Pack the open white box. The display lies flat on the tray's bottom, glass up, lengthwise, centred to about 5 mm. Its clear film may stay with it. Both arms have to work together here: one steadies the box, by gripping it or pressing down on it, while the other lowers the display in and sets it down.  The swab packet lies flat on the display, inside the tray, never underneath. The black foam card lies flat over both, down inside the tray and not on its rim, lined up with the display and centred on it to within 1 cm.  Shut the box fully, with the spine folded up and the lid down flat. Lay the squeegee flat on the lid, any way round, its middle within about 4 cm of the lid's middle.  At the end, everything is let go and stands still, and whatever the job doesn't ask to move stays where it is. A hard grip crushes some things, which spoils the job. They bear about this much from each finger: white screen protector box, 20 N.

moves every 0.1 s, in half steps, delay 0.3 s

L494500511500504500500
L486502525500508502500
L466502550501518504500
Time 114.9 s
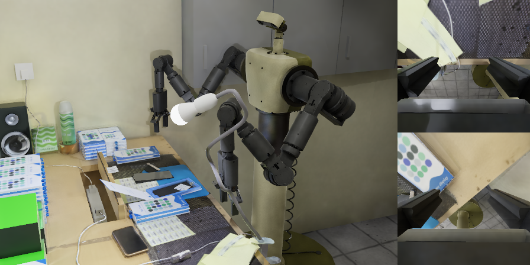C519 R450681771501600499539501592079e495646763 L526683578505600502465500594080e569647576

L451504571501526504500e473484508
L438506593499532504500e464478514
L432506606499536504500
L428508617501538506500
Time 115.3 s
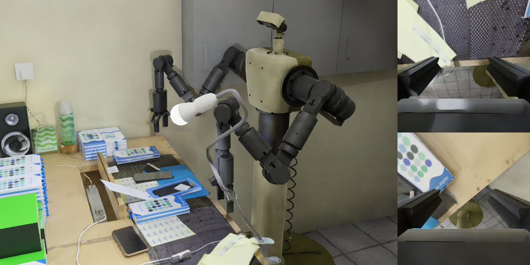C519 R450681771501600499539501592079e495646763 L522683585504600502473499596079e566647579

L430512619501538506500
L433514620501538506500
L433516622501538506500
L437518624501536506490
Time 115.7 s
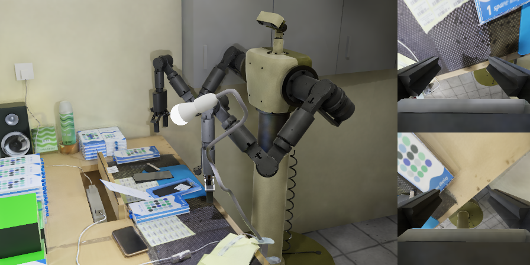C519 R450681771501600499539501592079e495646763 L508685607502600502499498600079e556642586

L441520623501534508490
L443524623501534506492e464466565
L445526624501534506500e465460569
L455522609501528506500
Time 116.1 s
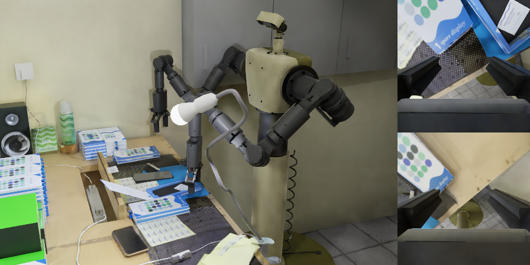C519 R450681771501600499539501592079e495646763 L494690632498600503526498596073e547637599

L465518593499524504500
L476512565499516504493
L485506543501510504493
L493502519500504500494
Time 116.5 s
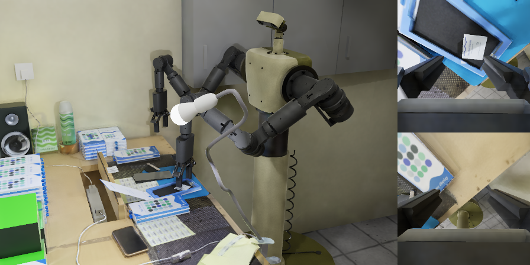C519 R450681771501600499539501592079e495646763 L483695655496600504547499588067e541631612

L497498509
L499498504
L501500506
L501498506
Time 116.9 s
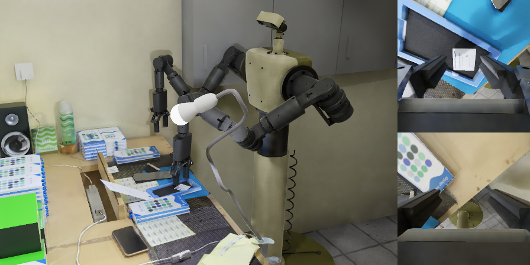C519 R450681771501600499539501592079e495646763 L481697661495600503551500586059e539628618

L499498504
hold
hold
hold
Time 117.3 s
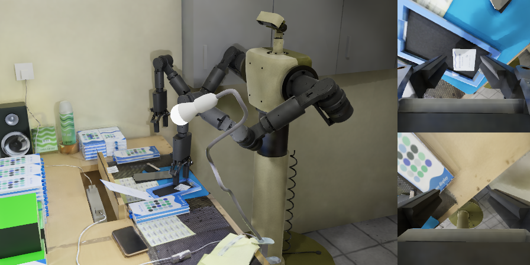C519 R450681771501600499539501592079e495646763 L481697662495600503551500586059e539628619

L500506502500504502500
L499514504500506502500
L498520502
L500520500
L500512500
hold
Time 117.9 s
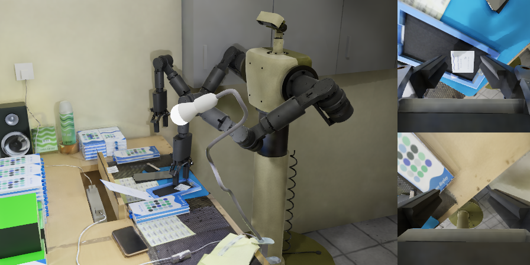C519 R450681771501600499539501592079e495646763 L480698663494600504554500584059e540629619

hold
hold
hold
L500500498
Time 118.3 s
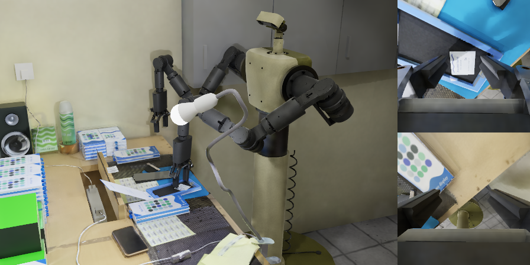C519 R450681771501600499539501592079e495646763 L480700663494600504554500584059e540630619

L497500496
L495502497500498500500
L498502498
L500502498
L500504498
L500504500
L500504500
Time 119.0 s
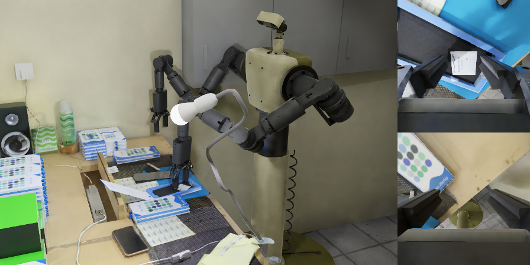C519 R450681771501600499539501592079e495646763 L480701662494600504554500584059e540630619

L500504500
L500504500
L500504500
L500504500
L500504498
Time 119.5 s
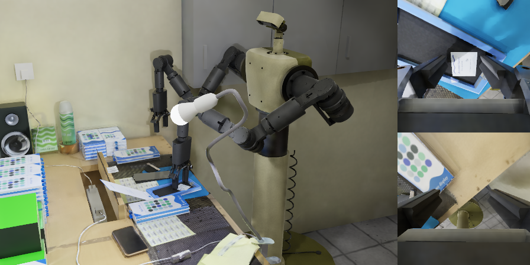C519 R450681771501600499539501592079e495646763 L480701662494600504553500585059e540630619

L500506498
L500506500
L500504500
L500504500
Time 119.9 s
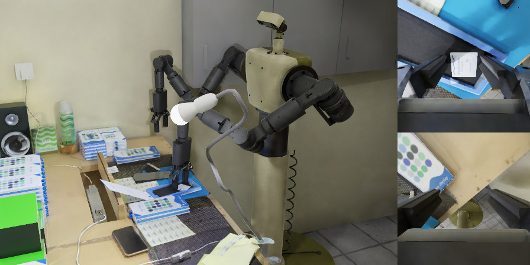C519 R450681771501600499539501592079e495646763 L480702662494600504553500585059e540630619

hold
L500504500
L500506500
L500506498
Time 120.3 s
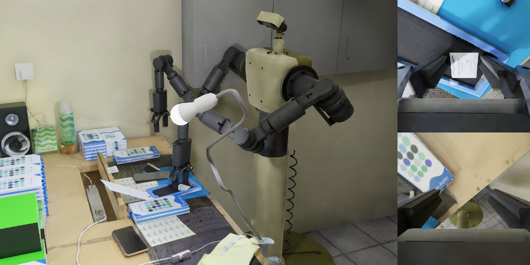C519 R450681771501600499539501592079e495646763 L480703662494600504553500585059e540631619

hold
hold
hold
hold
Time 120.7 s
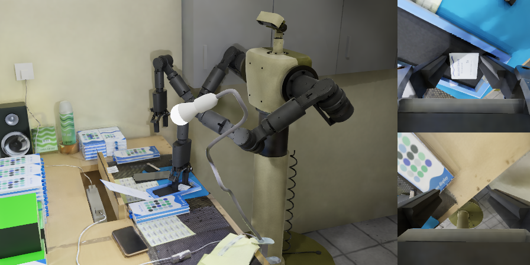C519 R450681771501600499539501592079e495646763 L480704662494600504553500585059e541631619

hold
hold
L500502500
hold
hold
hold
hold
L500502500500500500495
L500502500500500500495
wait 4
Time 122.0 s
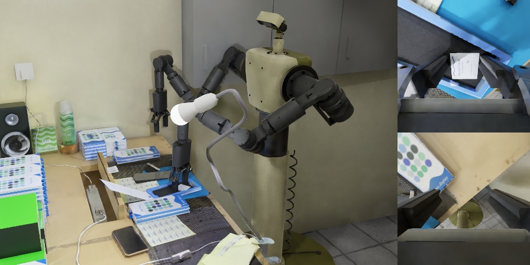C519 R450681771501600499539501592079e495646763 L479704662494600504553500585057e541631619

L500500500500500500491
L500498502502500500491
L500496500500500500493
L502498500
L502496500
hold
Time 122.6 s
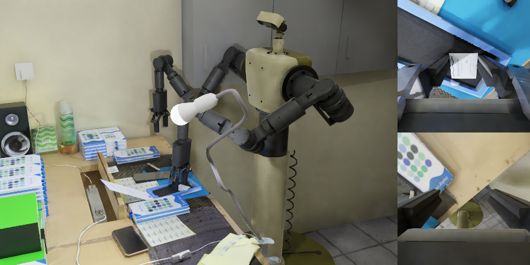C519 R450681771501600499539501592079e495646763 L479703662493600504553500585050e541631619

hold
hold
L500496502500504500500
L500492502502508500500
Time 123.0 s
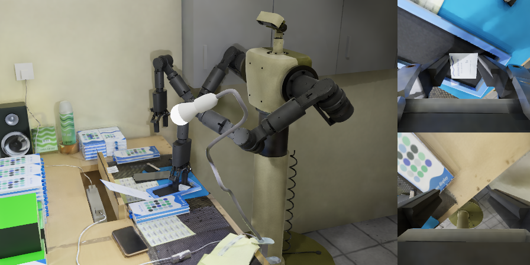C519 R450681771501600499539501592079e495646763 L479703662494600504553500585050e541631619

L502490502502520500500
L504488499500532500500
L505486495500536500500
L507488491500538500500
L508494489500528502500
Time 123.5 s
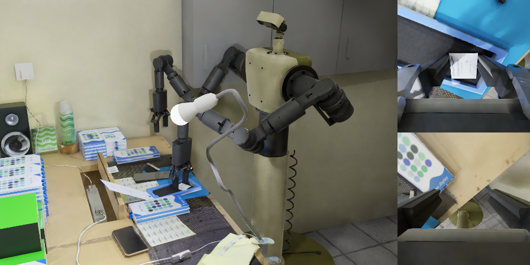C519 R450681771501600499539501592079e495646763 L480702662494600505563499578050e540630617

L510498488503516504500
L506504489507508505500e517532479
L503512493509502507500e523542480
L504516497509500507500
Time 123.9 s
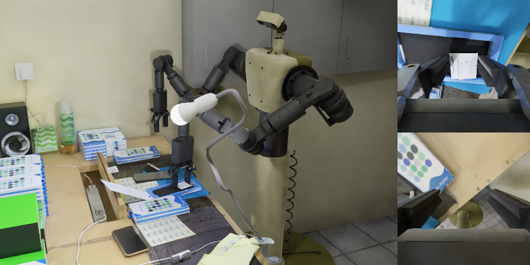C519 R450681771501600499539501592079e495646763 L481699661494600507579500561050e540630614

L502516498511500508500
L500514500509500507500
L502514498507500503500
L502506498
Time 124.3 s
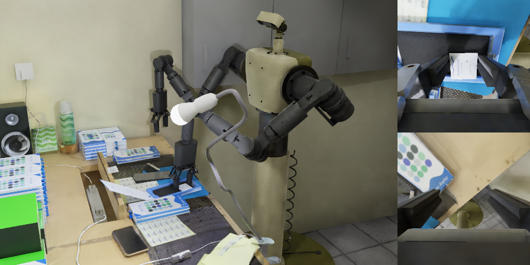C519 R450681771501600499539501592079e495646763 L482701660490599514581500559050e544637609

hold
hold
hold
L500494500
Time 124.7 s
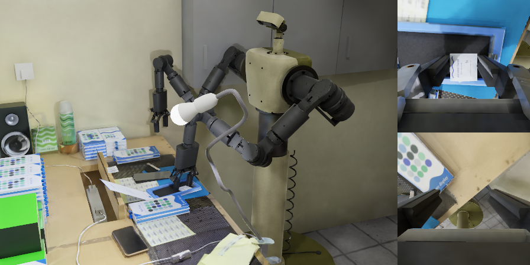C519 R450681771501600499539501592079e495646763 L482703660487597518581500559050e547640605

L500486500
L495468505
L489452510503500504500
L467464534511502508500
L450486551518504511500
L441496560520504513500
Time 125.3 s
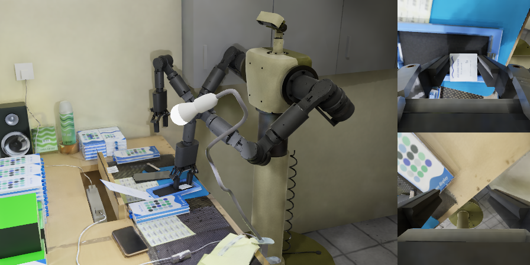C519 R450681771501600499539501592079e495646763 L482699660487598518581500559050e546639606

L439500563520504513500
L439500563520506513500
L439502563520506513500
L441502562520504513500
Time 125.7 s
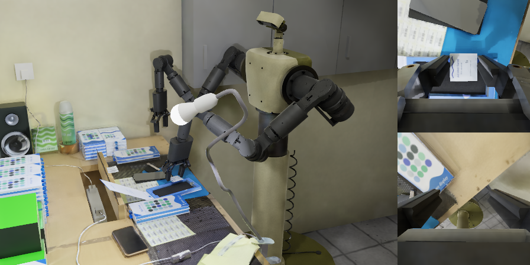C519 R450681771501600499539501592079e495646763 L471695670480593530583500556050e545637609

L442500564520504513500e488482514
L448500555518502511500e485476509
L454498544514502510500
L470500529509502507500
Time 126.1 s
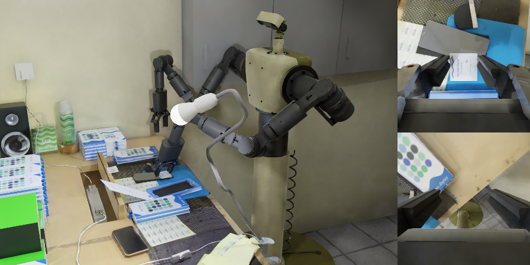C519 R450681771501600499539501592079e495646763 L458696684473585545585499553050e544636614

L483498521507502503500
L491500510
L497498505e497494492
Le498498488
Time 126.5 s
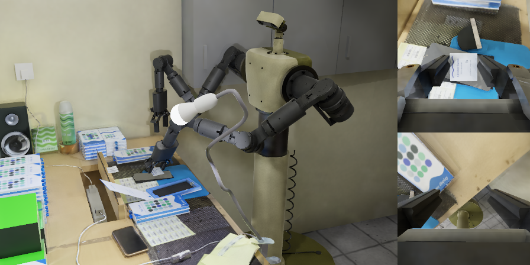C519 R450681771501600499539501592079e495646763 L450697692469579553586500551050e542633616

hold
hold
hold
L502508500
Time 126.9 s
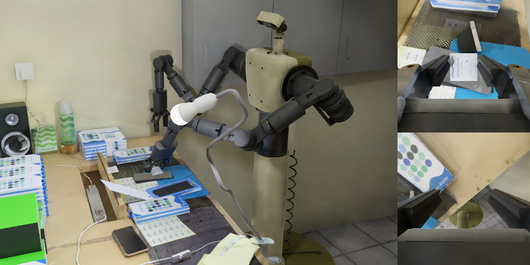C519 R450681771501600499539501592079e495646763 L450696693469578554586500551050e541631617

L504518499
L502522498
L500522498
L502512500500500500510
L502502502500500500510
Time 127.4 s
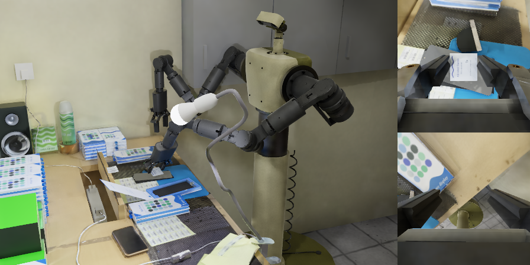C519 R450681771501600499539501592079e495646763 L450698693469578554586500551050e541632617

L500500500500500500508
hold
hold
hold
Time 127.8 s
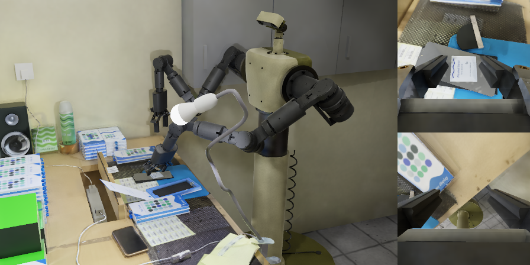C519 R450681771501600499539501592079e495646763 L450700693468578554586500551058e542633617

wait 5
R502502488500496500500 L503490495
R504504473500494500500 L507480491
R509510444500486500500 L517472465498498498500
R511514419500478502500 L527468441493498497500
R517518392500470502500 L538484411487498494488
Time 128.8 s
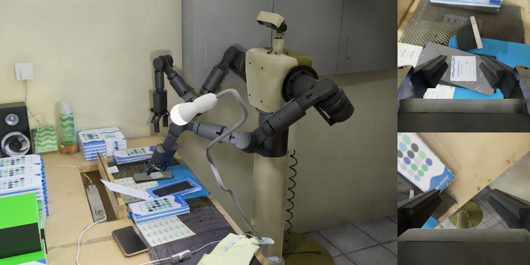C519 R451681770501600499538501593079e496646762 L450699692468578554586500551058e542633615

R520520373500466502500 L545496391484498490488
R521520367500464502500 L546502383484498488482
R520520365500464500500 L546500385484496490493
R520520365500464500500e517488479 L548498385482496491495
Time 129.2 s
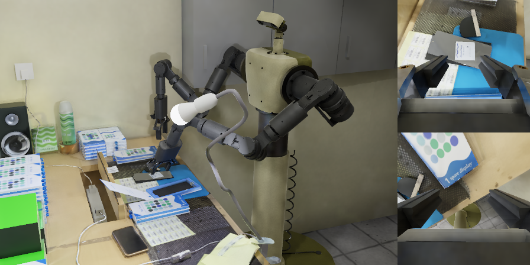C519 R453684751500600500521500598079e503646754 L457694678471582549585500552051e544635604

R518520365500464502500e506486489 L548500385482498491500
R516528376500468502500 L539512404487498492500e524510462
R518534377500472502500 L532528424491498493500e524522476
R516542398500482502500 L521532458495498497486
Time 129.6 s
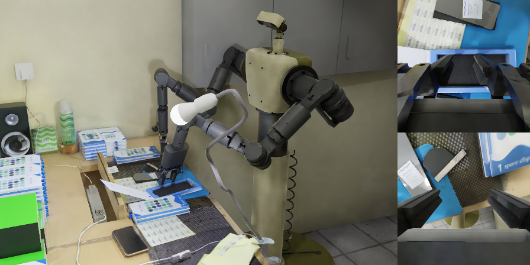C519 R458690723500600500495500600079e510642745 L467694654476590537584500554037e548635591

R513548419498490500500e489486498 L511528480500498498486
R508538450 L503516495500500500491
R503524471 L502504500
R500512488
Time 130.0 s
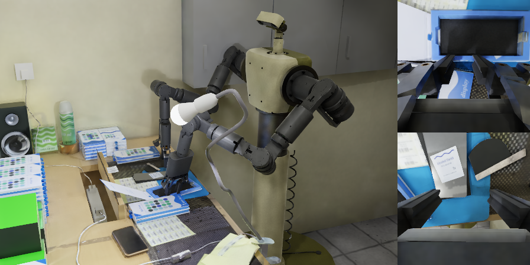C519 R461698699499600500478500598079e512638741 L473698640479593531584500555027e552637585

R500504498e487502510
Re487502510
hold
hold
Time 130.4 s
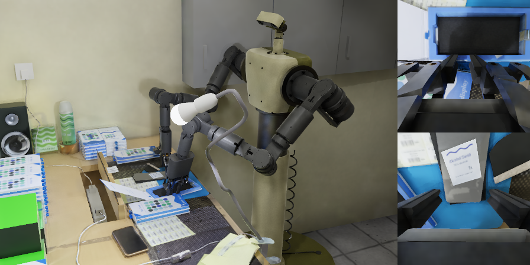C519 R462702693499600499476501597079e511637741 L473699640479593532584500555022e553638585

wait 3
L500502498
L500506498
L502506498
L502506498
L502506498
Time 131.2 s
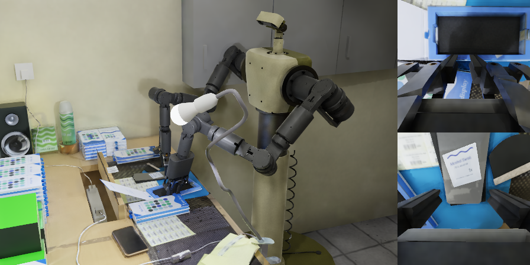C519 R462702693499600499477501597079e509637742 L473700640479593532584500555022e553638585

hold
hold
hold
hold
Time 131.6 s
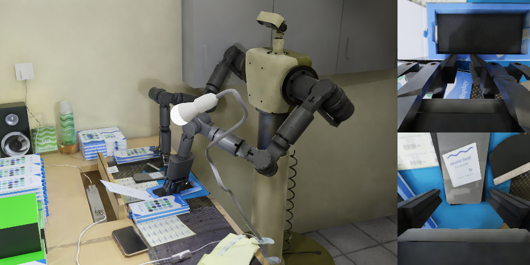C519 R462702693499600499477501597079e509637742 L473700640479592532584500555022e554638585

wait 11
R502506500
R502512500
R502514500
R504514499e479508522 L500500500
R502514500e474508527
R498514502
R500508500
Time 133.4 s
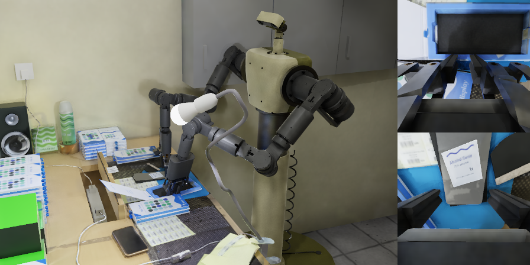C519 R462704693499600499477501597079e509638743 L473701640479592532584500555022e554638585

hold
hold
hold
R498502500
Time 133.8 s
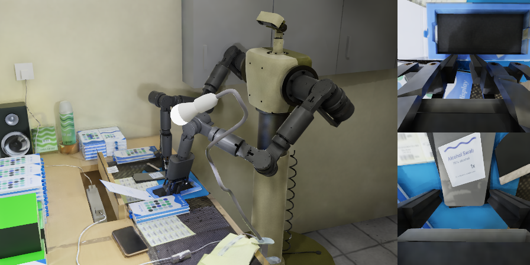C519 R462706693499600499476500597079e507639746 L473701640479592532584500555022e554638585

R498504500500498500500
R500504498
Re480498515
R500504500e475498520
R496504503
R498506500
R500506500
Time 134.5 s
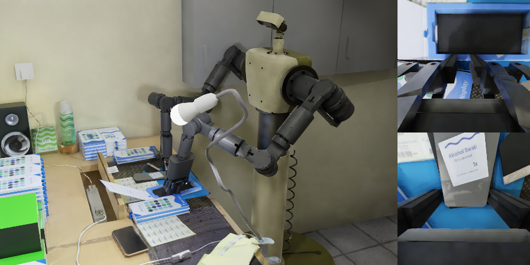C519 R463707693499600499476501597079e505639747 L473701640479592532584500555022e554638585

R500500500
R500500500
hold
hold
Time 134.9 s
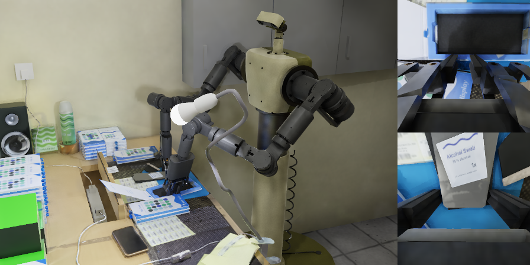C519 R462708693499600499476500597079e504639748 L473701640479592532584500555022e554638585

R500500500500500500490
R500500500500500500490
R500502502500500500492 L500498500
R504504501
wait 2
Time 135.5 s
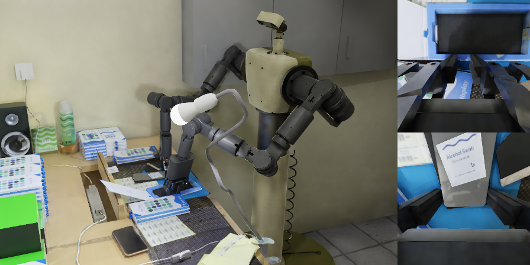C519 R462707693498600499476500597074e504639748 L473701640479592532584500555022e554638585

R500502500500500500506
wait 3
R500492500
R502486500
R502468498
R503450495e476476502
R525460466495490495500e483472495
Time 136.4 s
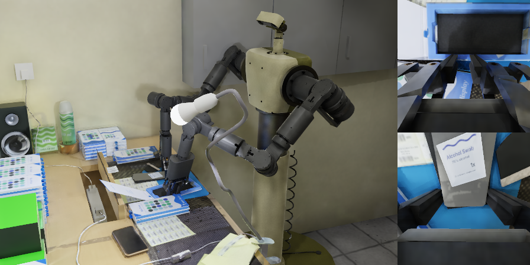C519 R462707693498600499476500597073e503639748 L473700640479592532584500555022e554638585

R547478440490482491500
R560488423488478490500
R564492421488478490500
R560494421488480490500
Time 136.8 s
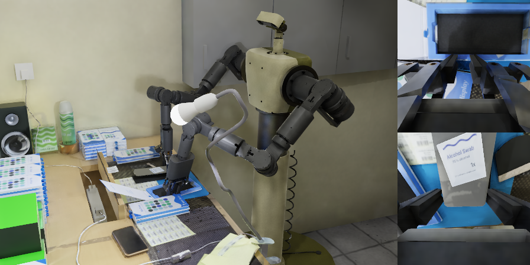C519 R466699689501600497472503596073e501634747 L473700640479592532584500555022e554638585

R559496426488480490500e502462477
R549496439490482491500e495462485
R537496451493486495500 L500502500
R525496466495492497500
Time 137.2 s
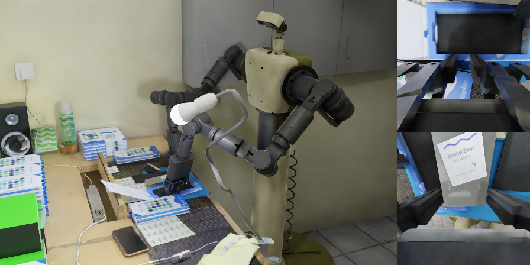C519 R479698673510599490457514589073e505629741 L473700640479592532584500555022e554638585

R515496479498494498500
R507498491
hold
hold
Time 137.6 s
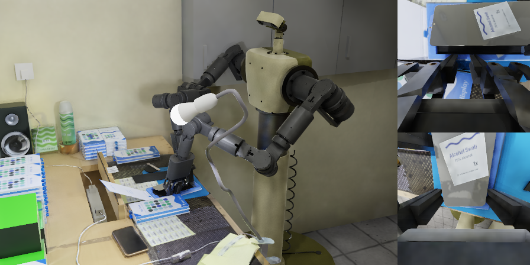C519 R487698663515598486450520584073e503622739 L473700640479592532584500555022e554638585

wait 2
R496504503
R494508503
R497510505
R495510505
R496506503
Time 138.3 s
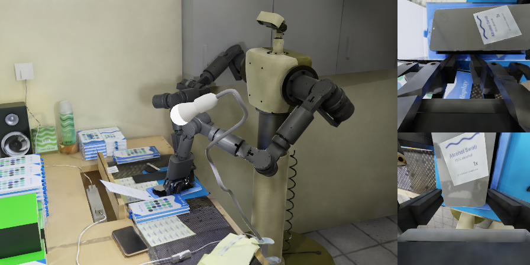C519 R487698662515598486449520584073e502620739 L473701640479592532584500555022e554638585

hold
hold
hold
hold
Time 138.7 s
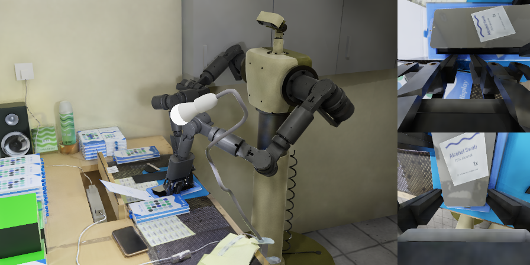C519 R486699663515598486449520584073e502621739 L473701640479592532584500555022e554638585

R502502502500502500500
R502504502
R502504502
R500504500
R500504500
R500504500
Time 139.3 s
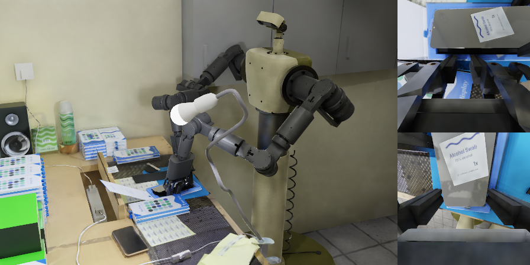C519 R486699663515598486450520584073e502621739 L473701640479592532584500555022e554638585

R500504500e489496508
Re489494508
hold
hold
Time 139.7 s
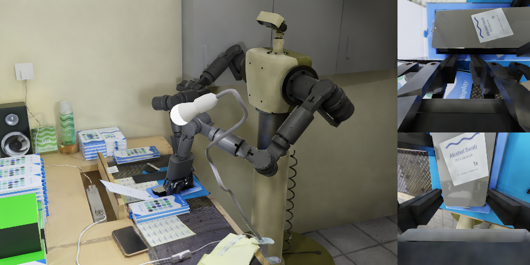C519 R486700663515598486450520584073e502622740 L473700640479592532584500555022e554638585

hold
hold
R500500500500500500514
R500500500500500500505
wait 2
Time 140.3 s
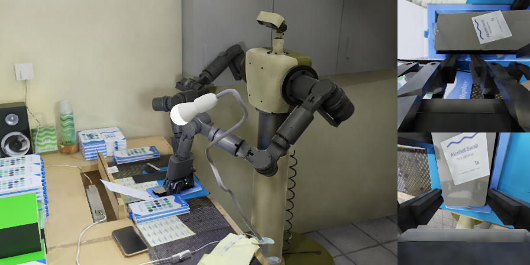C519 R487701663515598486450520584073e501621740 L473700640479592532584500555022e554638585

hold
hold
R500490500
R500478500
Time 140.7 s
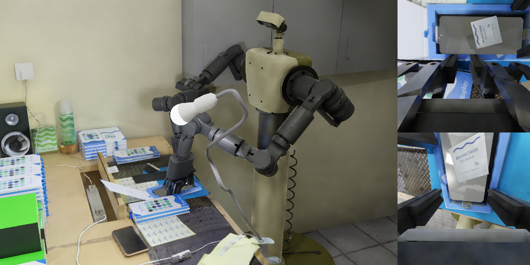C519 R487701663515598486450520584075e501621740 L473701640479592532584500555022e554638585

R483476523503504504500
R467476544505508505500
R447490572508510509500
R433502588508514513500
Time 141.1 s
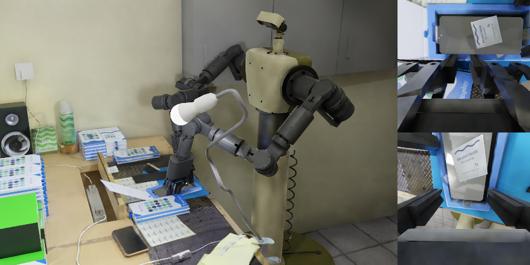C519 R486698664514598486450520584075e500621741 L473701640479592532584500555022e554638585

R430512594508514513500
R430514594508514511500
R442528576507510507500
R454540556505506503500
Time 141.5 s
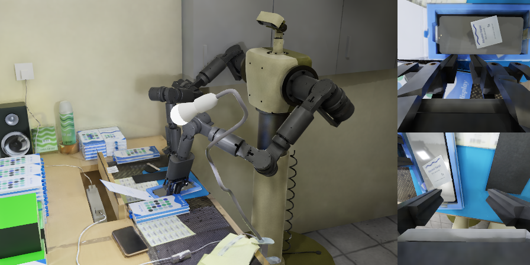C519 R474695679506599490457512589075e494628750 L473701640479592532584500555022e554638585

R471534533
R483526519
R495512507
hold
